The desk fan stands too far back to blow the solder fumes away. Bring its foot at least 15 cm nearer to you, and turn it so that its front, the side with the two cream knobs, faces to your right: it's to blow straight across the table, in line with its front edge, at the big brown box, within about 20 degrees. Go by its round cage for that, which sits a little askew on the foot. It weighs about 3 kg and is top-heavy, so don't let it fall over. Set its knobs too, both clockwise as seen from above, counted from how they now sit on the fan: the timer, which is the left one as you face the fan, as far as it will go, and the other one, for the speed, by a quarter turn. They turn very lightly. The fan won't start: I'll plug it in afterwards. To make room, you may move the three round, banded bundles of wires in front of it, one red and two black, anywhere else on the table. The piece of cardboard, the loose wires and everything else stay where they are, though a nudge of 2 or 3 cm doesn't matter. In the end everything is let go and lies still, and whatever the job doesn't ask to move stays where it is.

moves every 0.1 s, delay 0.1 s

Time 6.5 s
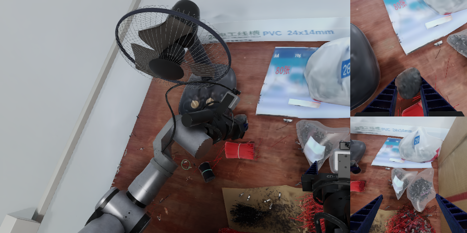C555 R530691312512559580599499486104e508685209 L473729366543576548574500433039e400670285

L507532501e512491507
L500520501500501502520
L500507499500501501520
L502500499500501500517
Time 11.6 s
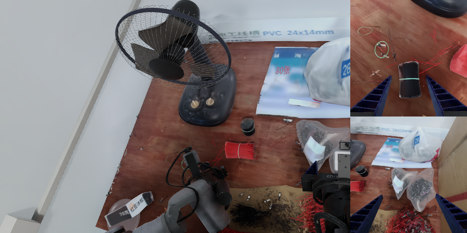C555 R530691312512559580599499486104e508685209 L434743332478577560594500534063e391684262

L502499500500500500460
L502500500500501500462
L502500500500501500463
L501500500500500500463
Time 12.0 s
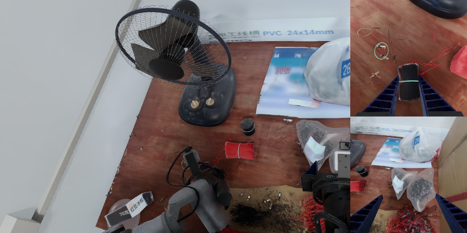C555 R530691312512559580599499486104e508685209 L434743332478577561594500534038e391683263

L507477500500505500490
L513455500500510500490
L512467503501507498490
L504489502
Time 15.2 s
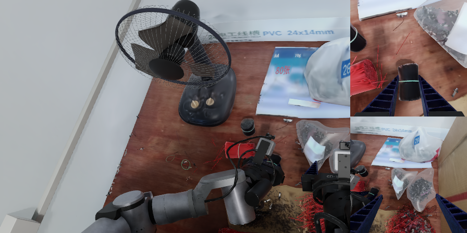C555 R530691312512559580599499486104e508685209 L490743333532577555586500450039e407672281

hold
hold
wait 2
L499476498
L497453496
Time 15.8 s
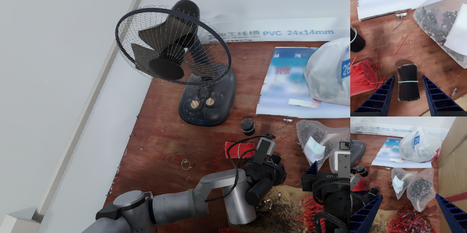C555 R530691312512559580599499486104e508685209 L490741333531577555587501450056e407671282

L496440503501499498490
L492441508501497499490
L495465507493480486494
L501488502486464472500
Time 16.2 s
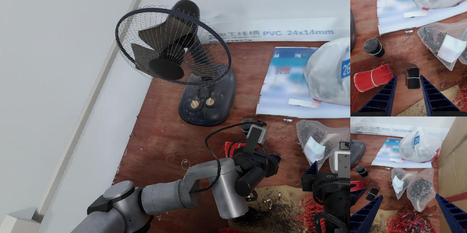C555 R530691312512559580599499486104e508685209 L487720335530577557590496457047e403669286

L499503497482459470500
L500502498482459470500e501515480
L499501499482459469500e500512481
L499500500483459470500
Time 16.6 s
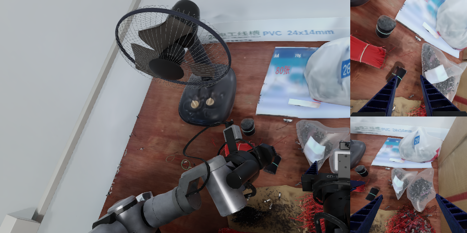C555 R530691312512559580599499486104e508685209 L487719335530577557585451521047e404675277

L500501498483459470500
L500502498483459470500
L499502499483459470500e503508481
L499501499483459469500e497503494
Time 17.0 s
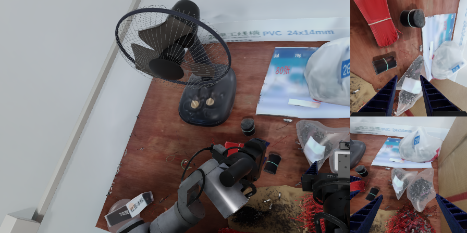C555 R530691312512559580599499486104e508685209 L487719335530577557526436572047e408681266

L499501500491478483500
L500501499498496497500
hold
hold
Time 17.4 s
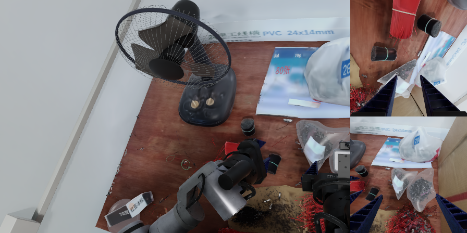C555 R530691312512559580599499486104e508685209 L487719334530577557492443582047e407681264

L499501501500499500500e499500500
L495502506499496499500e498500501
L491502512499492497500e498499503
L485503520498488496500e497498506
L481504525498485495500e497498508
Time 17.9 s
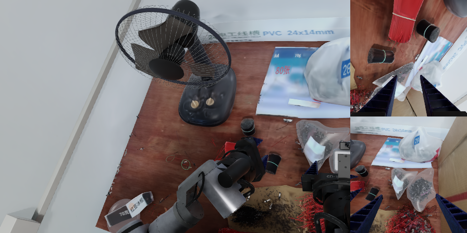C555 R530691312512559580599499486104e508685209 L485720338528577558483445582047e407681265

L477504529498481493500e497497509
L474504532497479492500e496496510
L470503535498477491500e497495512
L467502537499475490500e496495512
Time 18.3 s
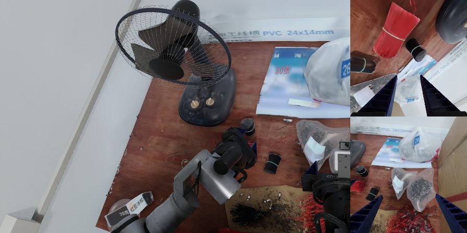C555 R530691312512559580599499486104e508685209 L475721350519576562454452574047e405680269

L465502537499474489500e496495512
L463501538499474488500e497494513
L462500537500474488500e496493513
L461498535501474488500e496493513
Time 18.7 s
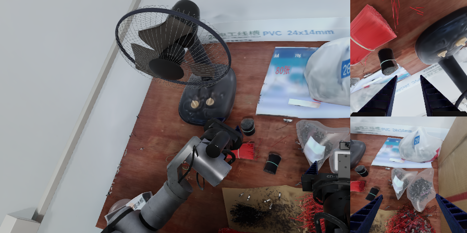C555 R530691312512559580599499486104e508685209 L460722365508575566421464550047e403677274

L462497533501475487500e496493512
L463496531502475487500e496493512
L464496528502477488500e497493511
L468496524502480489500e497494509
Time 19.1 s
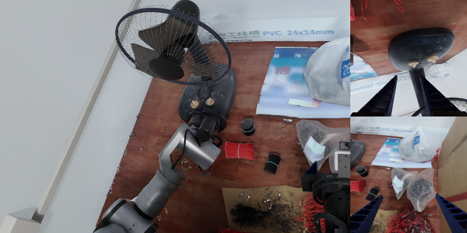C555 R530691312512559580599499486104e508685209 L444721378497573568403481516047e402675279

L470496521503481490500e496495508
L475496517503484491500e497495507
L480497513502488493500e497496505
L485497510502491495500e498497504
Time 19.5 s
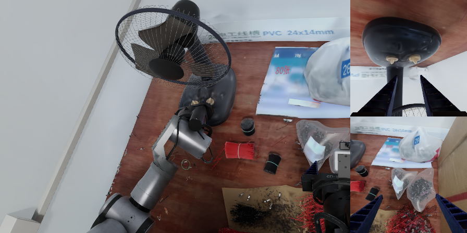C555 R530691312512559580599499486104e508685209 L434720385490571569400495492047e401673282

L491498507501495497500e498498502
L496499503e499500501
hold
hold
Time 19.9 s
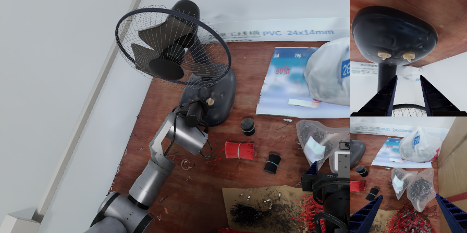C555 R530691312512559580599499486104e508685209 L430719387488571570401500483047e401672283

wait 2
L498512509500500500495
L496524517500500500495
L494523514
L496521508
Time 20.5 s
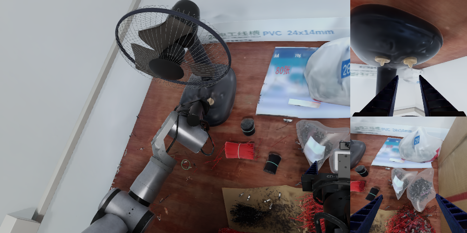C555 R530691312512559580599499486104e508685209 L429724392489571570401500484042e402670285

L498523506
L499517502500500500460
L499506500500500501460e505501498
L500501500500500501472
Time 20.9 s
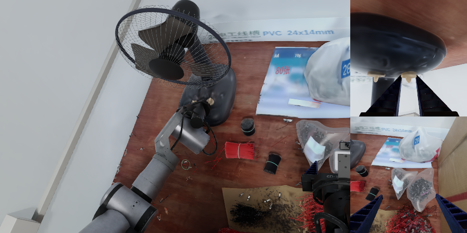C555 R530691312512559580599499486104e508685209 L428731394488570570401500483029e405667287

L500501499500500500472
L500500499500500500472
L499500494500508500490
L498501489500516500490
